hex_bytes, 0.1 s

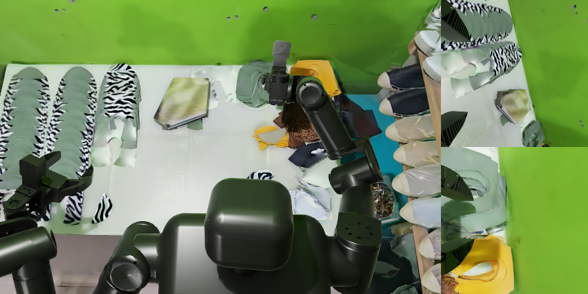R 192 1106 620, 13 80 58, 99 -7 -13, 58. L -394 973 294, 31 57 76, 92 2 -39, 94. Camera 1207, 0 95 32, 100 0 0

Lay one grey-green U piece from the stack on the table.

7E47E08157F07ED81D65F800800800800800800000
